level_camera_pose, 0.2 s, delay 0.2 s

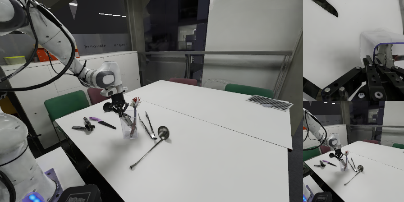R -224 430 734, 3 100 -3, 99 -3 10, 4. Camera 586, -3 42 91, 100 6 0
R444607433503600497599497510004

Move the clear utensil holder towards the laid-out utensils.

R443610434503600500600497509026
